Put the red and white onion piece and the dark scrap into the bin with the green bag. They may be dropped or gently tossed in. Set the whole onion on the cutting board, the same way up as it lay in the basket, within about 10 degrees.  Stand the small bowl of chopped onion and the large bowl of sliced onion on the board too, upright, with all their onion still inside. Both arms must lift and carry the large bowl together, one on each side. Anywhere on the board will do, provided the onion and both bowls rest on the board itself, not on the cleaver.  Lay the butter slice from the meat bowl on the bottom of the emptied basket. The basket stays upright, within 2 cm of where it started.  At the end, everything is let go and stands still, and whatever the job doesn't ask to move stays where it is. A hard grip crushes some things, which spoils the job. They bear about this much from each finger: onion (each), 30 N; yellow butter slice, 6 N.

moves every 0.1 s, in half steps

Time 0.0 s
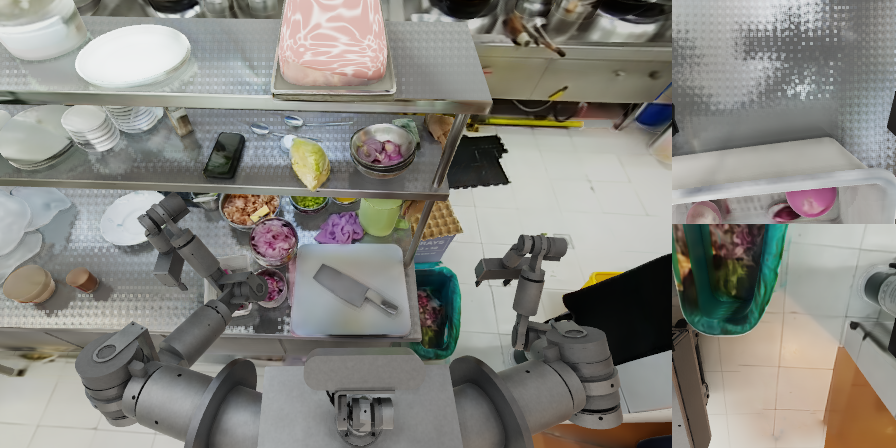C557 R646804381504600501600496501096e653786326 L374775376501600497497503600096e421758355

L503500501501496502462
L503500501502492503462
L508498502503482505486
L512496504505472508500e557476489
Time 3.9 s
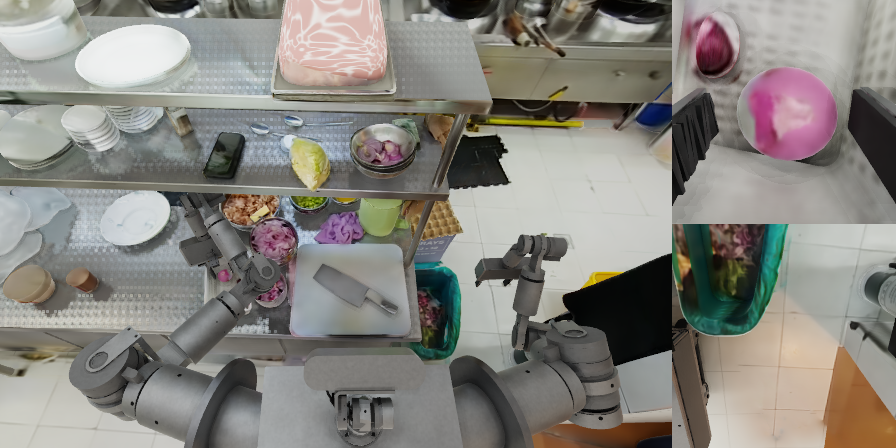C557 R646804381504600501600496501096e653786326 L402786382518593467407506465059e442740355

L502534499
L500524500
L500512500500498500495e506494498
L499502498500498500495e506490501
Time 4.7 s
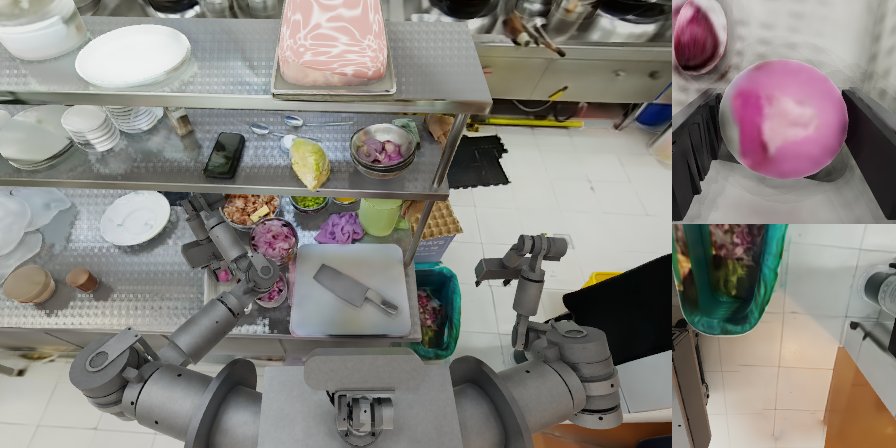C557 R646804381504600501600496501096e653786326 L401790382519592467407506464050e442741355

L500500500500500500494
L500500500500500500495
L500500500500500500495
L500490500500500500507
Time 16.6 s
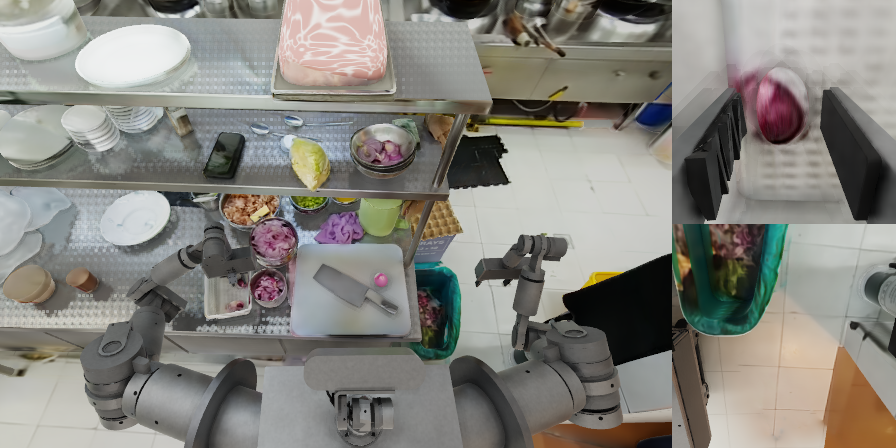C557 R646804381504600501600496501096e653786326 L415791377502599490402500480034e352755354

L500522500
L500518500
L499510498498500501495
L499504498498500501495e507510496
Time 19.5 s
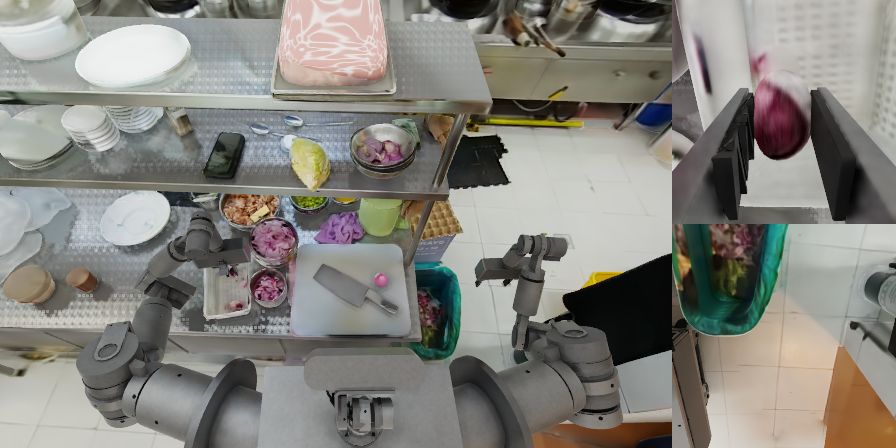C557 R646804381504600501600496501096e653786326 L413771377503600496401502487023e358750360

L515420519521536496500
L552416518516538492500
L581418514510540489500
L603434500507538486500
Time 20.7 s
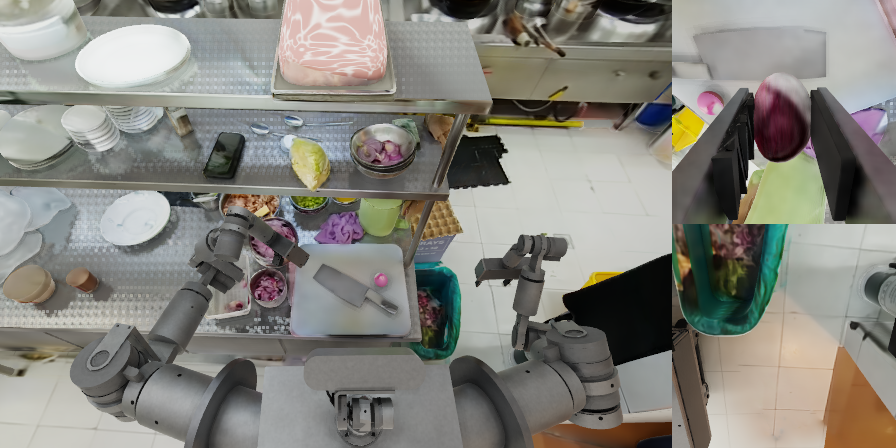C557 R646804381504600501600496501096e653786326 L478738372541591508429526565023e403735371

L618476473512528482500
L620476475514528481500e574508478
L618478473517526482500e576512474
L619480470517526482500
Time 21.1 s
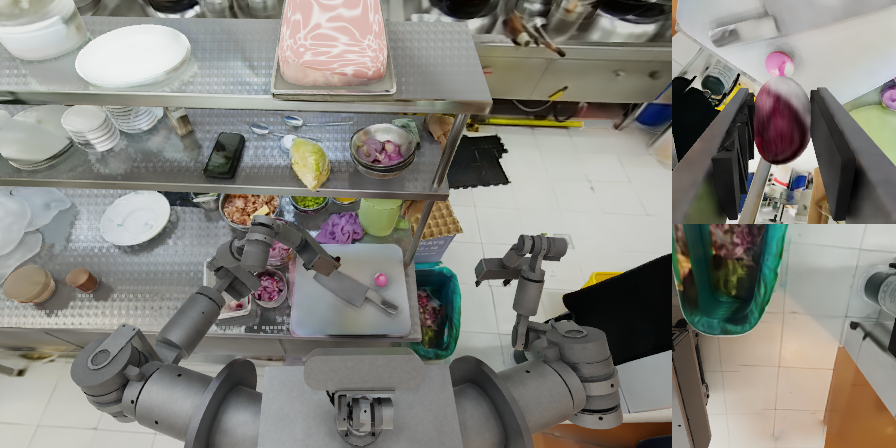C557 R646804381504600501600496501096e653786326 L504733366555583509448526581023e417735367

L618480473517526482500
L620480475519524481500
L620480475520524482500
L618480476520522482500
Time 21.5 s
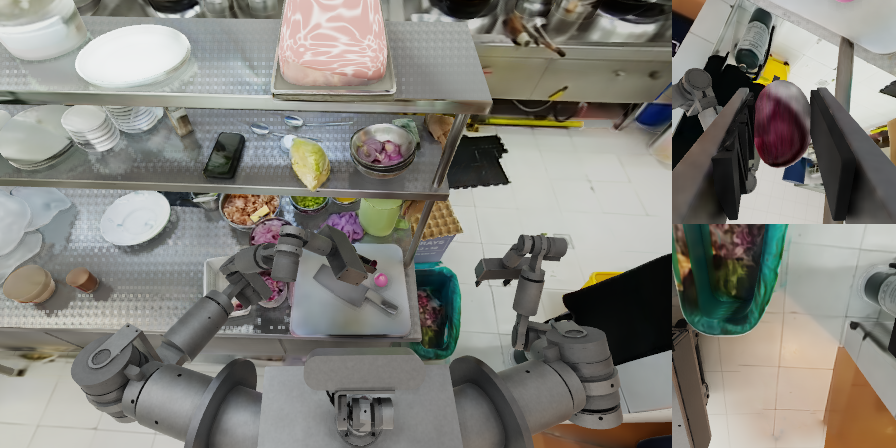C557 R646804381504600501600496501096e653786326 L530728361568573509467520592023e428734363

L618480476521520481500
L619482478521520481500
L620480479521520481500e531472492
L619482482521516481500e527464497
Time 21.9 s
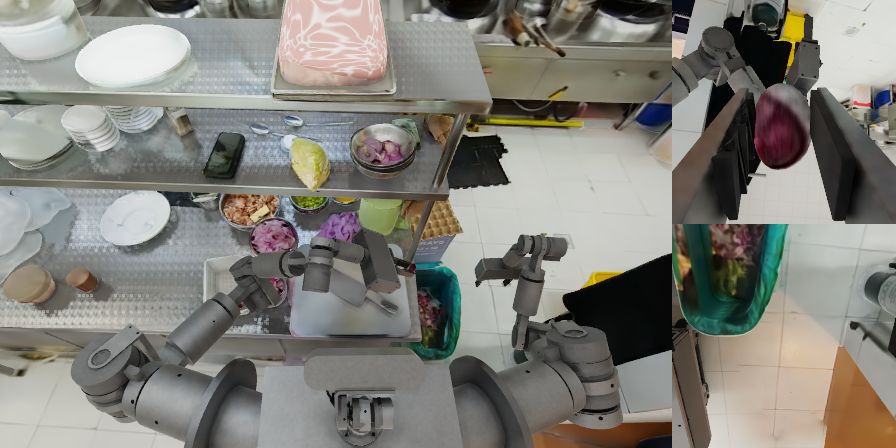C557 R646804381504600501600496501096e653786326 L557723357580560508484508598023e437731359

L617484489521514481500
L633490502515510476500
L647494517509504470500
L648500523504502469515e554482462
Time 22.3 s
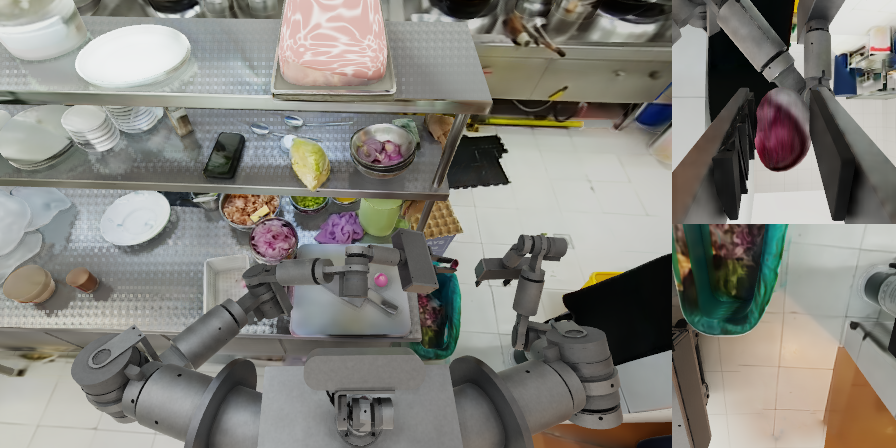C557 R646804381504600501600496501096e653786326 L587720359591541509490501600028e447729352

L649502527504500469516e561464458
L581504521504498483505
L518504502
hold
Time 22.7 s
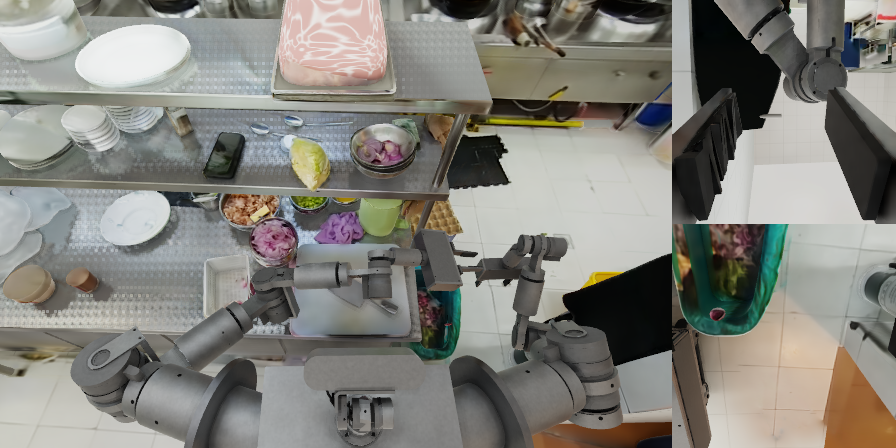C557 R646804381504600501600496501096e653786326 L602721362595531510490500599038e454726348

hold
hold
hold
hold
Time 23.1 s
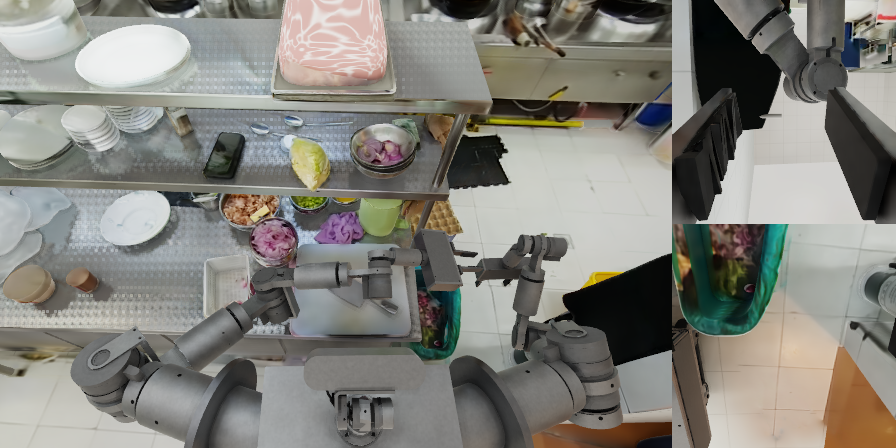C557 R646804381504600501600496501096e653786326 L602721362595531510490500599038e453725348

hold
L493502500498500501500
L487506499497500502500
L474512500493500504500e470484534
L461516499490502507500e458480546
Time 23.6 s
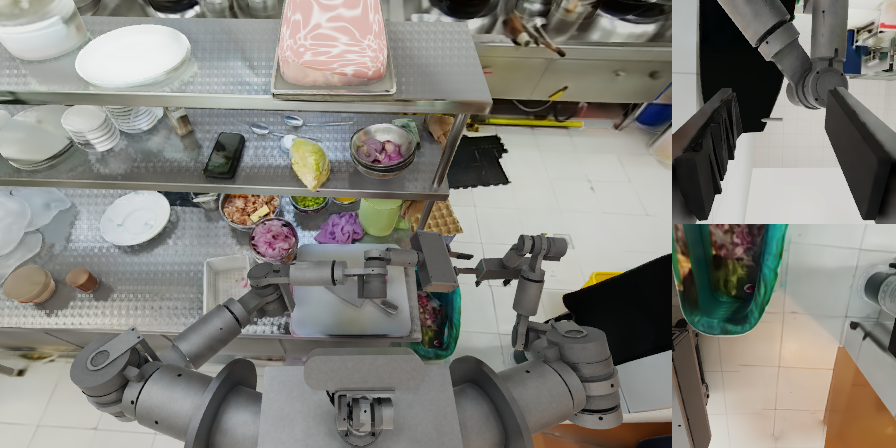C557 R646804381504600501600496501096e653786326 L597722361594534507491504599038e449725352

L427528502483500511500
L402538497474500515500
L389542498470500517500e411500561
L382542498469498518500e405494559
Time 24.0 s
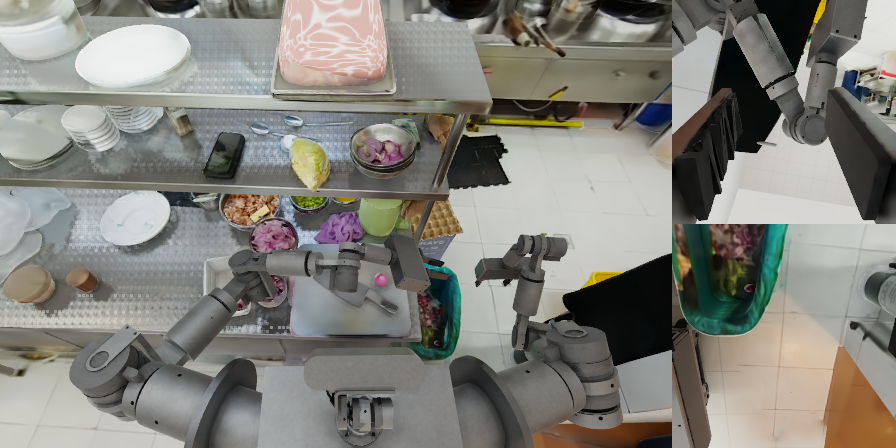C557 R646804381504600501600496501096e653786326 L576731359589545499489523597038e433726363

L377544501471496521500
L377542499468496521500
L379540497468496521500
L379540497470494520500
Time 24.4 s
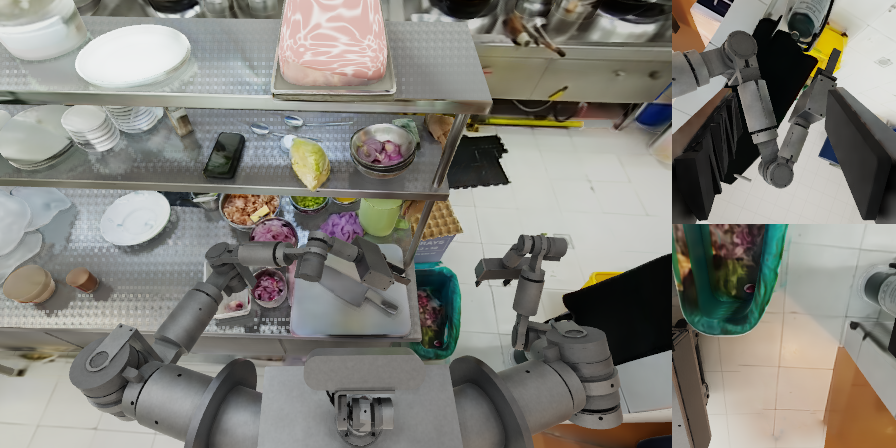C557 R646804381504600501600496501096e653786326 L553739358582557490482541590038e417729370

L379540497470492520522e424538509
L378540496469492522522e427540502
L380536495469490522506
L378534496469488522500
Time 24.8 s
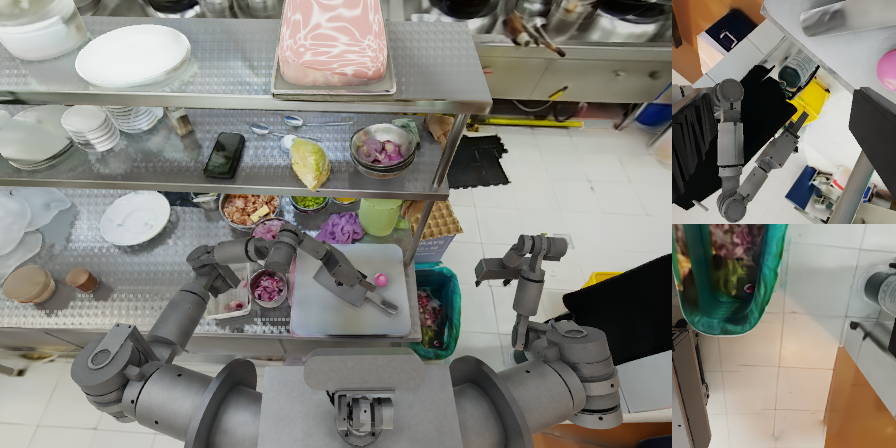C557 R646804381504600501600496501096e653786326 L523748356571567480467558575060e399736371

L376534497469488522500
L376534497470486524500e433536489
L376532497471482526500e440538484
L380530495471482526500
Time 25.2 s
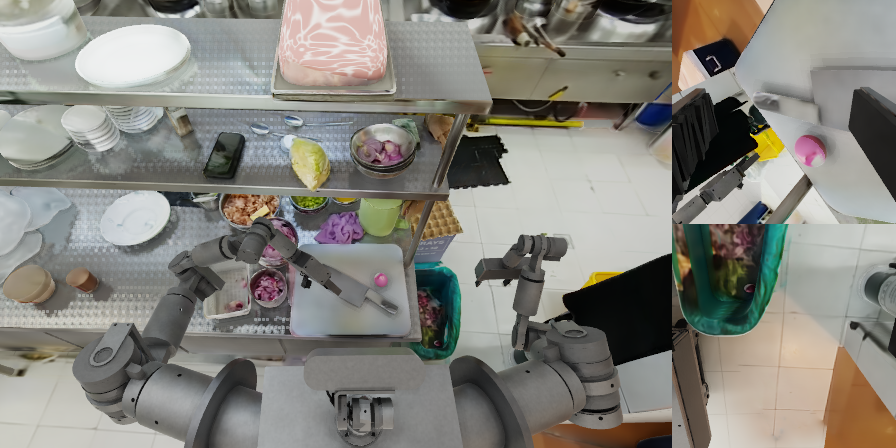C557 R646804381504600501600496501096e653786326 L499755355562573472450564558060e385742370

L376526497472480527500
L374524496474478529500
L375520498476474530500e437526477
L375516498476470530500e442530473
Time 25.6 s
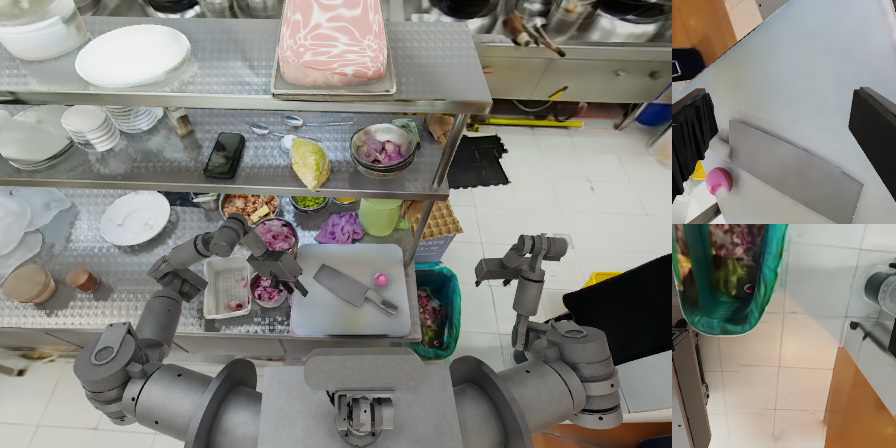C557 R646804381504600501600496501096e653786326 L469760354548580466425559531060e367744366

L377516494476470530500
L372516497479468533500
L373518499481466534500
L375520502483466533500e438514467
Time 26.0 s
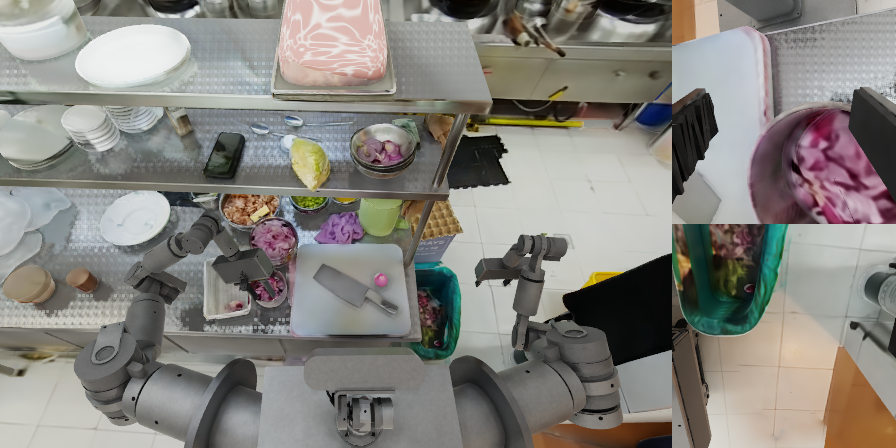C557 R646804381504600501600496501096e653786326 L445764353538585463410543506060e353744362

L381524504486466533500e451522465
L392530503487468532500
L414532508491476527500
L434532509494480523500
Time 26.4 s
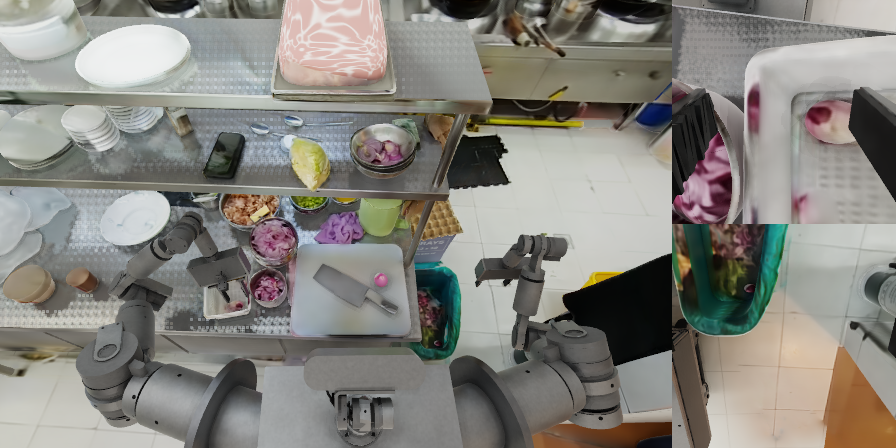C557 R646804381504600501600496501096e653786326 L420770354525589462404519480060e342746355

L461526509498488516500e493514485
L481520508501494509500e506520491
L496510501
hold
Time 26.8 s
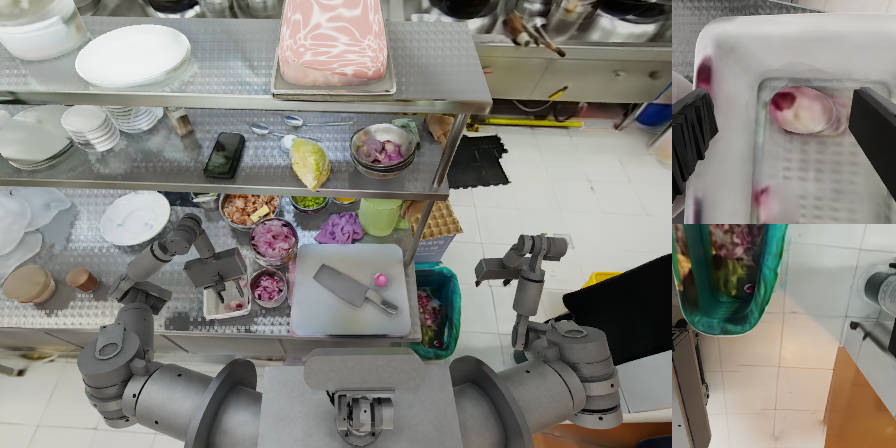C557 R646804381504600501600496501096e653786326 L416774355521591463404513476060e341748353

hold
hold
L497512499
L496522498
L494544494
